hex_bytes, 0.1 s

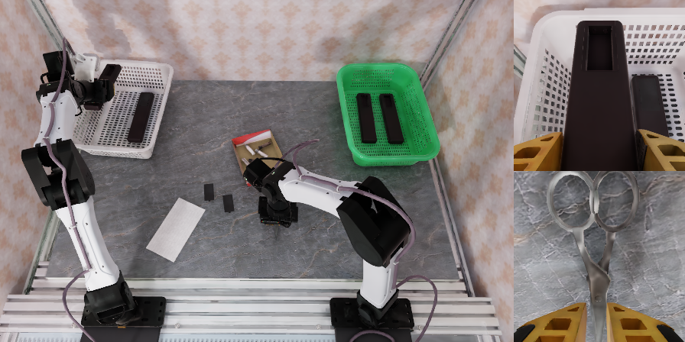R 59 952 372, 1 100 -1, 100 -1 -7, 10. L -462 832 751, 8 69 71, 100 -1 -9, 47. Camera 981, 0 87 49, 100 0 0

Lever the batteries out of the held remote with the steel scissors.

7FE7FF81A800800800FFF779804878800800800FC9
